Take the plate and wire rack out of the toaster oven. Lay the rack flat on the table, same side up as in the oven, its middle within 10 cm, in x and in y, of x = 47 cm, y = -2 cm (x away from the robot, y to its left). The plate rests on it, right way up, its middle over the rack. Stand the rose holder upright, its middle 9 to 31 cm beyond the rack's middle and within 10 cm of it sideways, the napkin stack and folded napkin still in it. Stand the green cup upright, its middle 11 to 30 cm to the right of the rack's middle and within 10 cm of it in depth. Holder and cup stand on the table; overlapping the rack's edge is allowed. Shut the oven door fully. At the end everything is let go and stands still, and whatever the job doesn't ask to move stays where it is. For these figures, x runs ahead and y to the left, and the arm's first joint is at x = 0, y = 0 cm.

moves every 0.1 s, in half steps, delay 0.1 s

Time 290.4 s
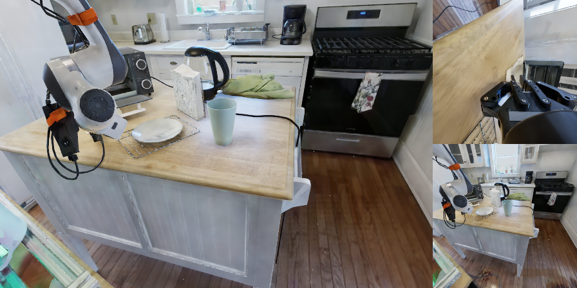C532 R384586425445546570473411538020e394443351

R486504519
R489504519
R491502520
R492502521
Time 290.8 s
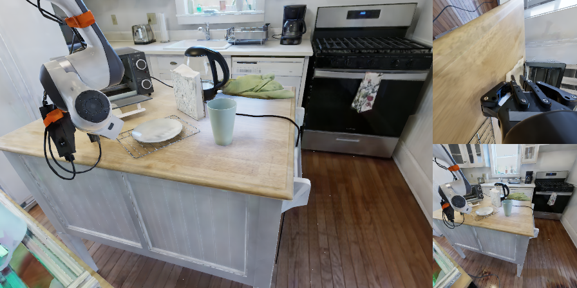C532 R381587427446547570473412538020e393444352

R497500518
R501500516
R506498513
R508498512
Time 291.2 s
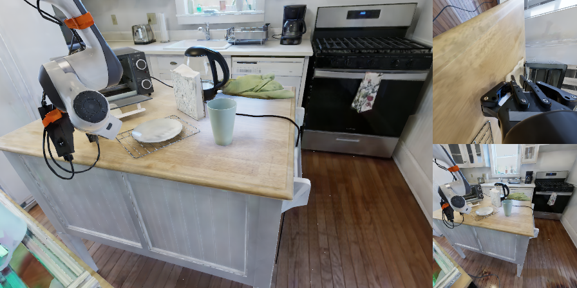C532 R380588427445547570473412538020e392444353

R508496512
R508496512
R504496510
R502496506
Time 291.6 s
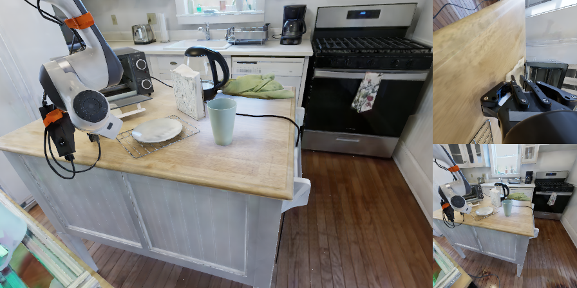C532 R381588428447547570472412538020e392444353

R501496502
R501496502
R502496499
R502496499
R502496499
R502496499
R502496499
R502496499
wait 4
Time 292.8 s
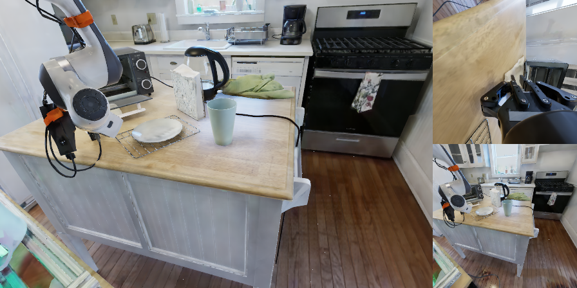C532 R381587429447547571472412538020e392444353

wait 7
R492500510501500502484
R486500519501500502484
R479500527501500502486
R472502534
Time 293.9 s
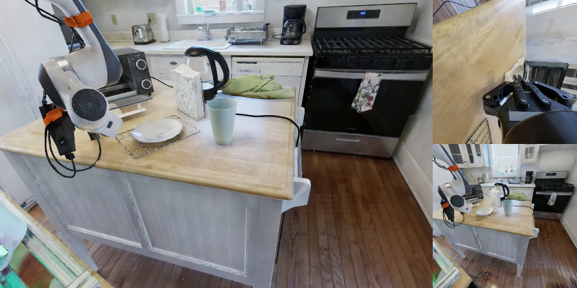C532 R381587429448547571472412538004e391444353

R472492537
R472484534
R479456530
R481428529
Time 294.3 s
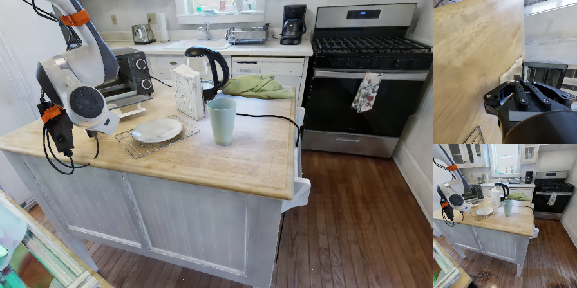C532 R378586432448548571471412538004e389443351

R469392544
R456364554
R447366558
R441378557
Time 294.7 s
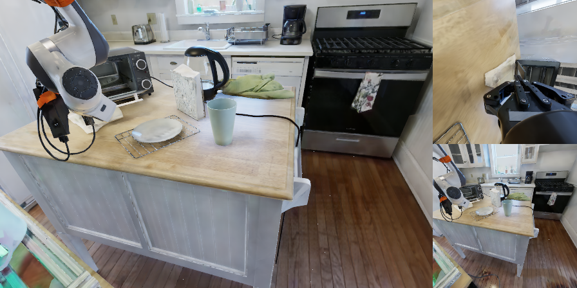C532 R376572439449547572472412538004e385439342

R441400557
R441418559
R440436567
R439446572
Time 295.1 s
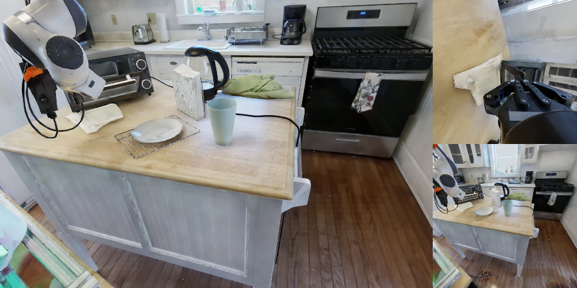C532 R369559446448547572472412537004e379436333

R435456580
R432464584
R432476586
R435488584
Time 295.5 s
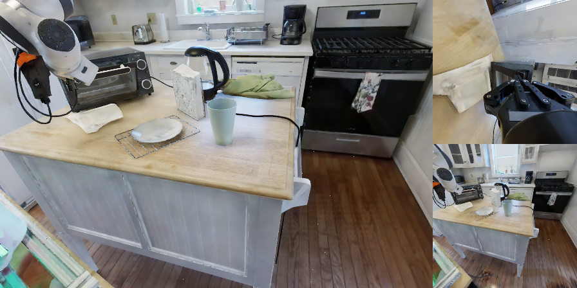C532 R362552455448547572471411536004e378436333

R446500575
R453512568
R459518559
R465520553
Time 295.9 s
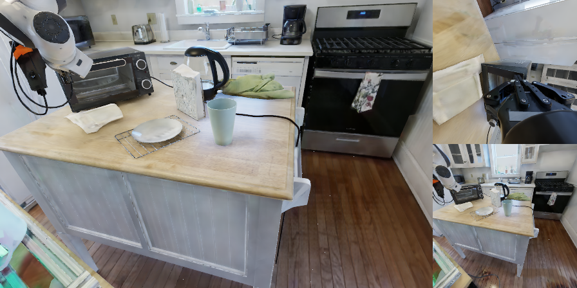C532 R356549462448546572471411536004e377437337

R470520545
R472520542
R474520538
R473520536
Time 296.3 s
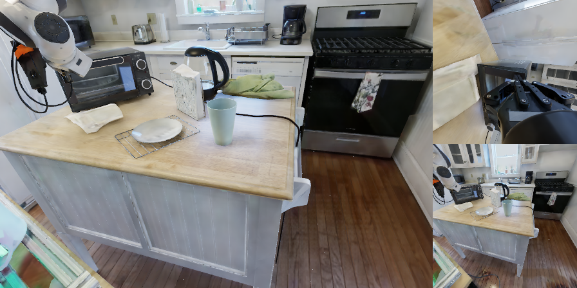C532 R354550466447546572472411536004e377438340

R473520536
R472518534
R474518531
R478518526
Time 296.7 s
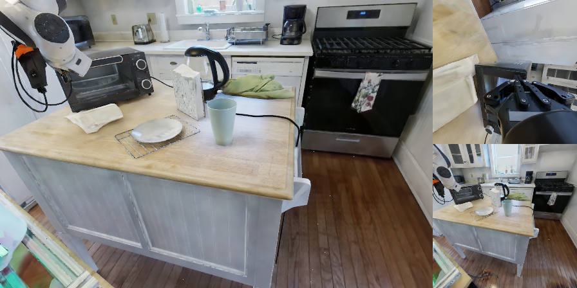C532 R352550468448546572472411536004e377438342

R483518522
R484518520
R486518519
R486516516
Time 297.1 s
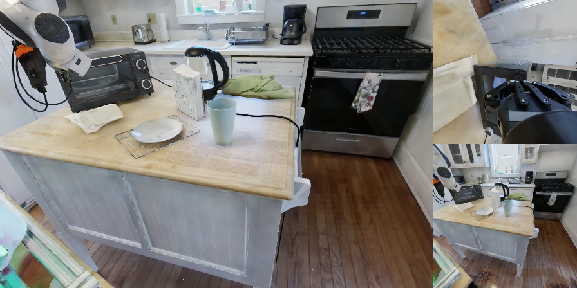C532 R351551469447546571472411537004e377439344

R491512513
R495506508
R493500507
R493498507
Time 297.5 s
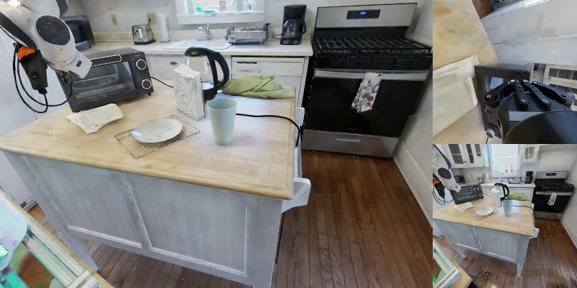C532 R351553470448547571472412538004e377439345

R493498507
R503494493500498500536
R513490480500498500536
R524476463501498502534
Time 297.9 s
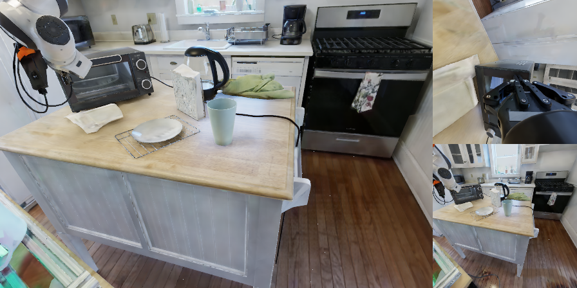C532 R351553469448548571472412539015e377439345

R534458450501498502525
R542442435502496503516
R546430423502496503507
R534440431
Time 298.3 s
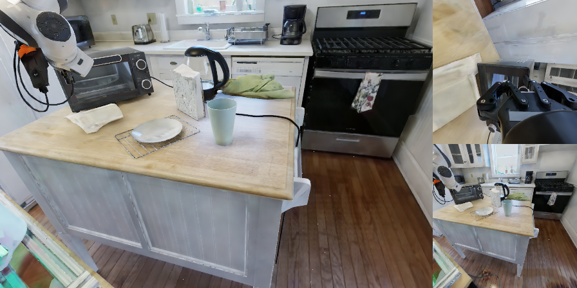C532 R356550467449549571472413540040e377438341

R520456442
R506474454502496503500
R501486461502494503500
R502490466501494502500
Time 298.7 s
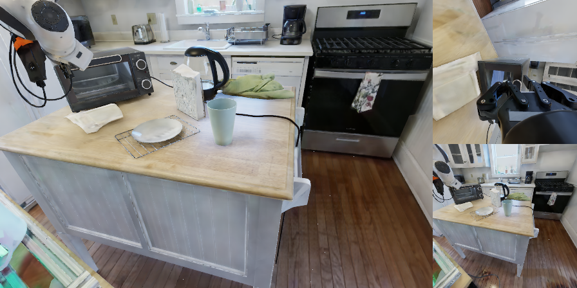C532 R358545463449548572472412539040e376436334

R502490470502494503500
R504488473
R505488482
R505490490
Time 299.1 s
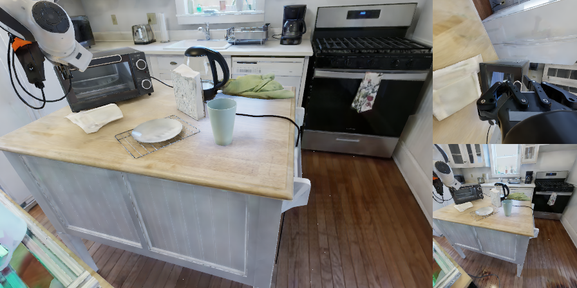C532 R358545460447547571472412538040e376436332

R501494497
hold
R498502504
R498504504
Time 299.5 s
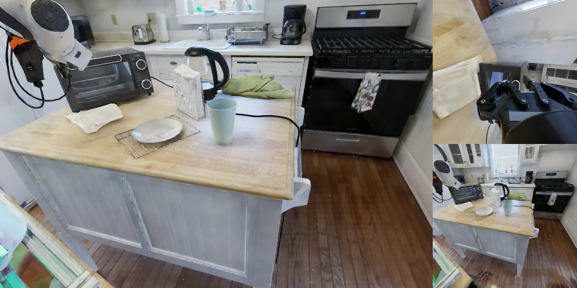C532 R358543459447546571472411537040e376436330

R498506504
R498506504
R498506504
R498506504
R498506504
R499504506
R499502506
R499500506
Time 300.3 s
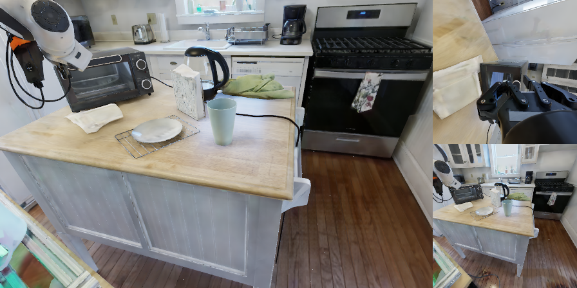C532 R358544459447547571473412538040e376436330

R499498506
R499498506
hold
hold
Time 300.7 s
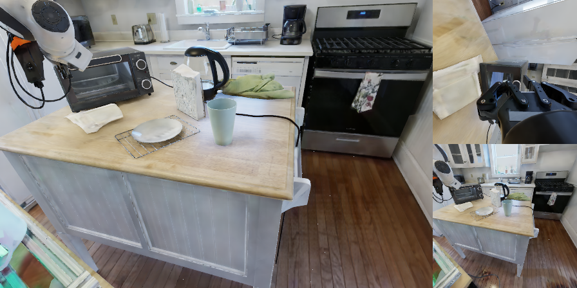C532 R358544459447546571473411538040e376436330

hold
hold
hold
hold
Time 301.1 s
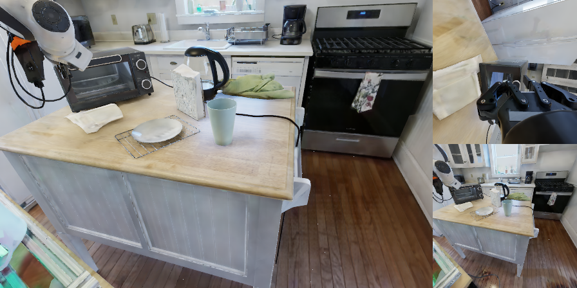C532 R358544460447546571473411538040e376436331

hold
hold
hold
hold
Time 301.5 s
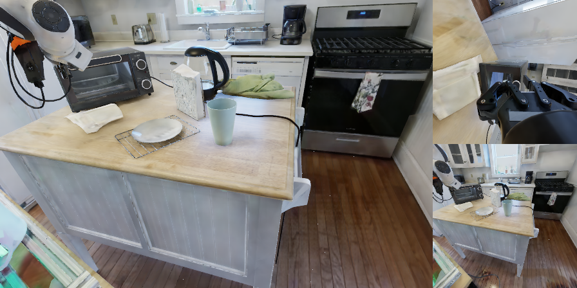C532 R358544460447546571473411538040e376436331

hold
hold
hold
hold
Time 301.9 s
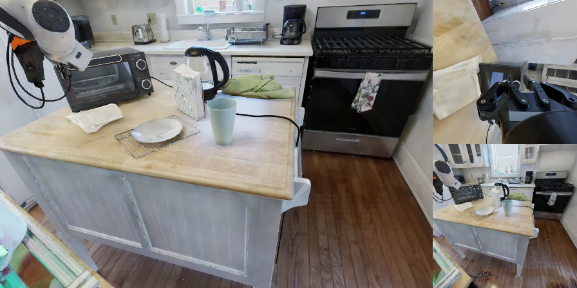C532 R358544460447546571473411538040e376436331

done
